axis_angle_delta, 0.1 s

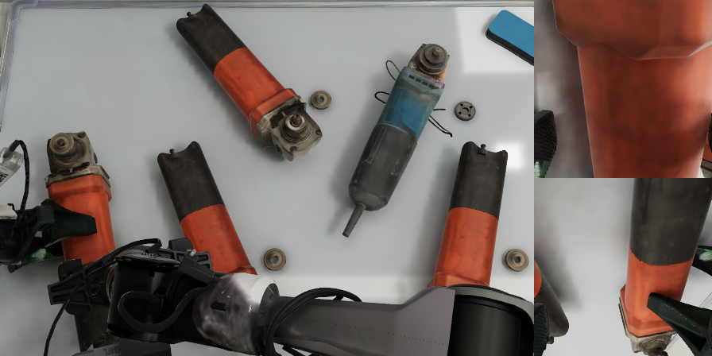R 181 167 151, 32 29 -90, -25 94 21, 87. L 252 266 54, 19 -72 -67, 13 -66 74, 81. Camera 3 2 886, 37 1 -93, -1 -100 -1

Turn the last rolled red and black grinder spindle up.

right position: 0.0 0.0 0.0; rotation: -0.56 -0.64 -0.52 0.1; gripper: 8.7
left position: 0.0 0.0 0.0; rotation: 0.18 -0.71 -0.68 0.2; gripper: 8.3
